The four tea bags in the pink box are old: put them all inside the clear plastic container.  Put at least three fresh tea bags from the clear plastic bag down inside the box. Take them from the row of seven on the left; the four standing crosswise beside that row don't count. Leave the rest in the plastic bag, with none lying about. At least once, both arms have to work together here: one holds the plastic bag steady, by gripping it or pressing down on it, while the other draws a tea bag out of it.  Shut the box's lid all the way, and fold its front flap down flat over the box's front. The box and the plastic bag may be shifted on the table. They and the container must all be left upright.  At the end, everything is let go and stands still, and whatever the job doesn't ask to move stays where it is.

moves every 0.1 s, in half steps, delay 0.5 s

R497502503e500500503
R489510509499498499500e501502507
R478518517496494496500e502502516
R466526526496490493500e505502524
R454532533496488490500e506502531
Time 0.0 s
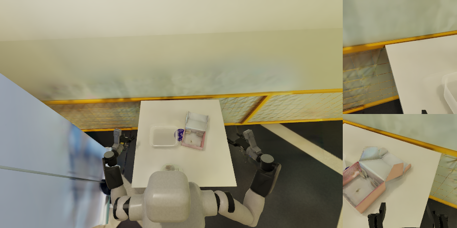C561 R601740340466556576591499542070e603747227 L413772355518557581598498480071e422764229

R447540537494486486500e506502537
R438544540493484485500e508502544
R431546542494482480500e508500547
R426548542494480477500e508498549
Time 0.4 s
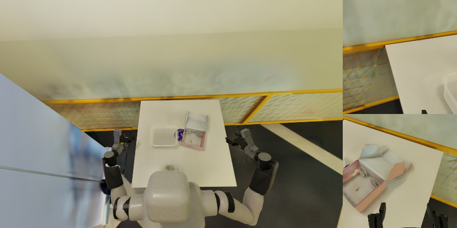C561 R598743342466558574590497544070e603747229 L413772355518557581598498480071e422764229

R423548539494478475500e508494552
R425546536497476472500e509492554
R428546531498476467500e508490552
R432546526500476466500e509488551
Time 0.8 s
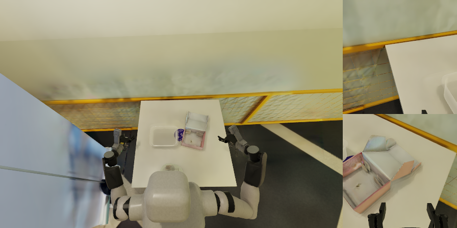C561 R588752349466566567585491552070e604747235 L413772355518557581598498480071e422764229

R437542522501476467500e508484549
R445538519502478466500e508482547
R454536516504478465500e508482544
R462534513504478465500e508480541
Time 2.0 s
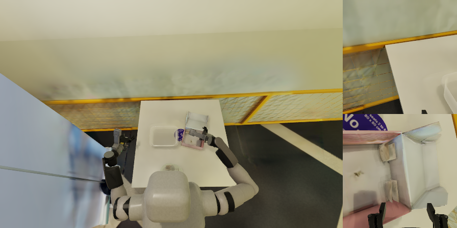C561 R556778362491582557534449579070e608740261 L413772355518557581598498480071e422764229

hold
hold
hold
hold
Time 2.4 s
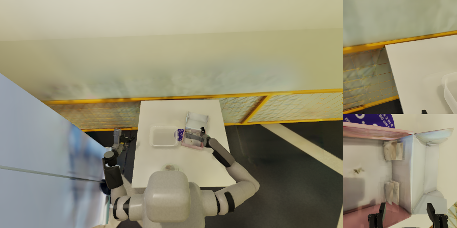C561 R555781363497581559522443579070e609738264 L413772355518557581598498480071e422764229

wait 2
R504504501503502500461
R507510501503502500461
R504522499500500500473
R501528501500500500492
R501536504
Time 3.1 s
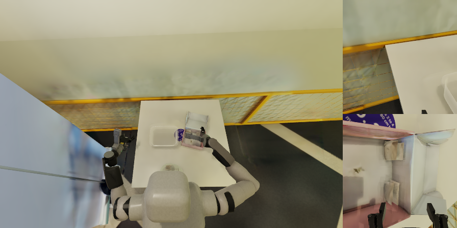C561 R555781363497581559520443580070e609737264 L413772355518557581598498480071e422764229

R501540507
R501552504
R500562503
R499554499
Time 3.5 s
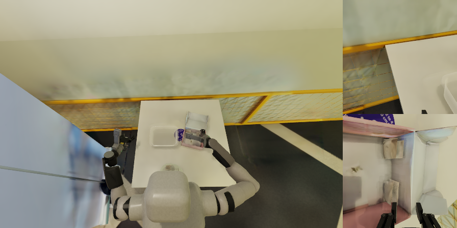C561 R556783364498580560520442578032e609738263 L413772355518557581598498480071e422764229

R497536497
R499520499
R499512496
R497508489
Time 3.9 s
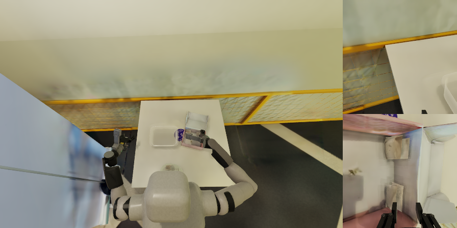C561 R557791366498579561521441578031e607741262 L413772355518557581598498480071e422764229

R494504486
R493504482
R496502479
R498494487
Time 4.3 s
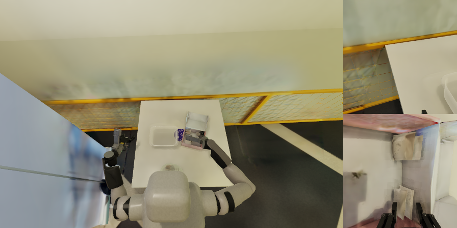C561 R557798366498580560521442578031e605744261 L413772355518557581598498480071e422764229

R500484497
R503486508
R506492520
R504508516e487514502
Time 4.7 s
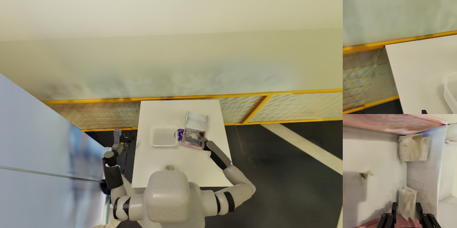C561 R556799364497580560521442579031e606744260 L413772355518557581598498480071e422764229

R500520506e486518497
R494526494
R497526492
R497516492497500500468
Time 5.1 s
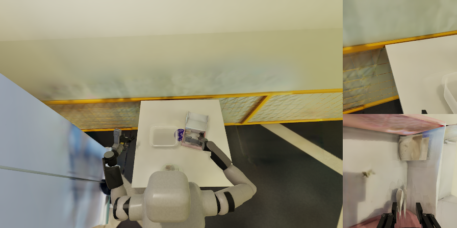C561 R556797363498580560521442579031e606743260 L413772355518557581598498480071e422764229

R497508494497500500468
R499502499500500500481
R500500500500500500489
R500500500500500500489
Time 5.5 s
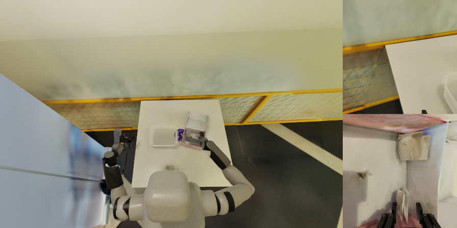C561 R556800365498580560521441578031e605745259 L413772355518557581598498480071e422764229

R500500500500500500489
hold
hold
hold
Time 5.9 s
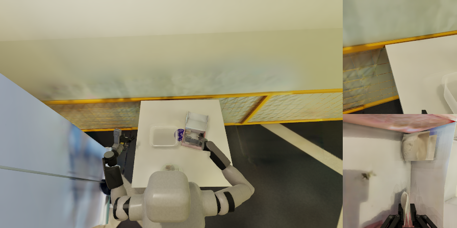C561 R556801364498580560521442579011e604746259 L413772355518557581598498480071e422764229

hold
R497488497
R496474496
R494440494
R493412493
R483390495503500503490
R476384493
R455400492500498508490
R435418489497496514490
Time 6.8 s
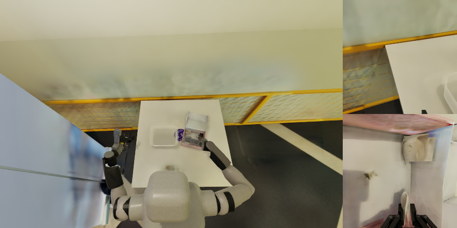C561 R555799362498581558521443580011e605744260 L413772355518557581598498480071e422764229

R401446484492494526490
R377464483488492533490
R360482483483492537490
R354488489482492541490e437532547
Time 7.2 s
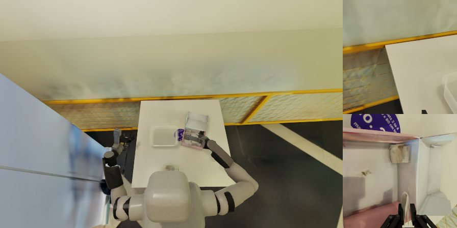C561 R551779360496582558523445580011e608739265 L413772355518557581598498480071e422764229

R351496497481492543490e426536542
R359500510481494540490
R353508516479492541490
R353510521481492543490
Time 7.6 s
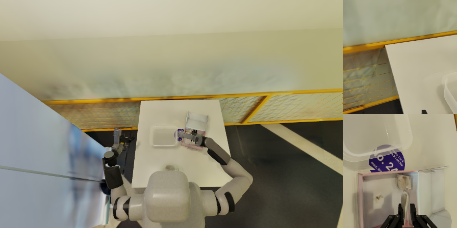C561 R531770356479584551529456585011e602741273 L413772355518557581598498480071e422764229

R374512520483494537490
R394512514483496531490
R429508509488498521490
R455506506493498513490
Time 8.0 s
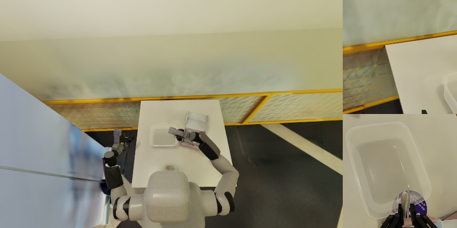C561 R505770355455581539534475591010e588748280 L413772355518557581598498480071e422764229

R480502503497498506490e492498506
R493500501e503496506
hold
hold
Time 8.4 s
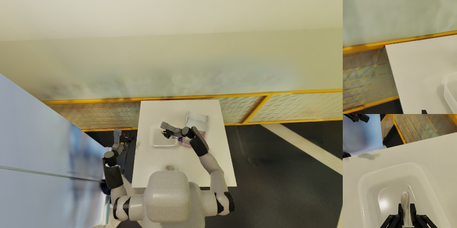C561 R478772360433569526533496594010e568756283 L413772355518557581598498480071e422764229

hold
hold
R499512501
R497524500
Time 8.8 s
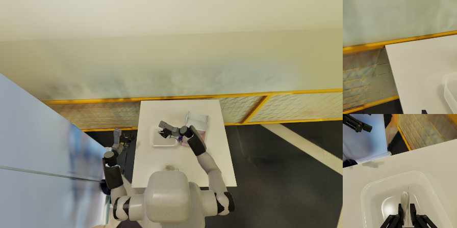C561 R474773360429567524532500595010e565756283 L413772355518557581598498480071e422764229

R491554497
R484578496
R483592495
R486590495
R489568494496502499521
R491546494496502499521
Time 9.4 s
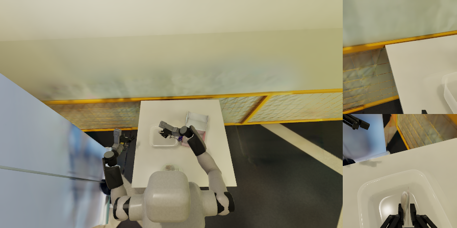C561 R474776361430566525532498595010e564756283 L413772355518557581598498480071e422764229

R493520496499500501517
R499508496
R499502496
hold
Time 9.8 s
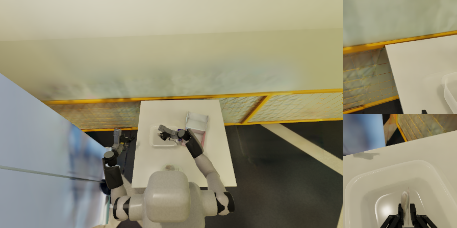C561 R471790361429566525532498595010e562759279 L413772355518557581598498480071e422764229

hold
hold
hold
hold
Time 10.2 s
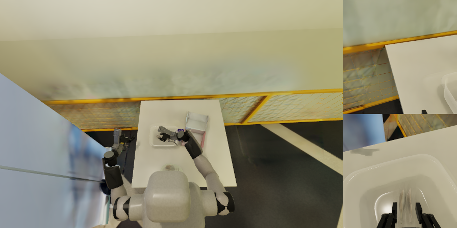C561 R470796361430567524533500595030e561760278 L413772355518557581598498480071e422764229

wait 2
R500488500
R500474500
R501438501
R504410504
R521404510508500491500
R540414511510502484500
R569442515514502474500
R592464517519504466500
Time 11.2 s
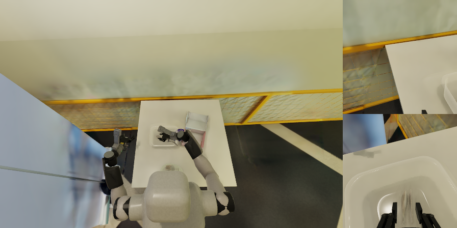C561 R470792360430567524533501594030e561759278 L413772355518557581598498480071e422764229

R625486521525508454500
R642496521528508449500
R650502521526508447500
R650502521525508446500
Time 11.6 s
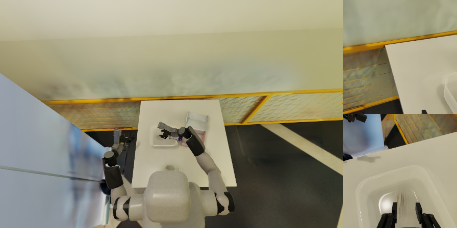C561 R474777360434570526534497594030e564756283 L413772355518557581598498480071e422764229

R633504518523506450500
R616506516519506457500
R584524509512504470500
R558540506510502479500
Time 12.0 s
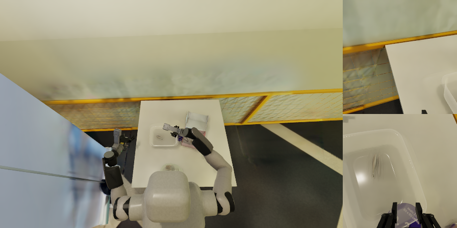C561 R501774365462582543533469589030e582747287 L413772355518557581598498480071e422764229

R530546501504502490500
R513544496
R506526497
R503512497
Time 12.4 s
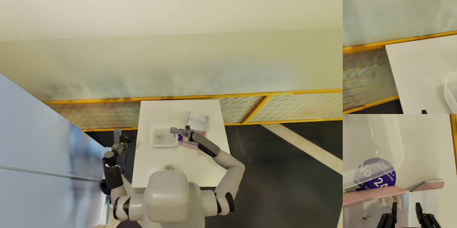C561 R526775368491582557524447581030e595738286 L413772355518557581598498480071e422764229

hold
hold
hold
R504524507500498497500
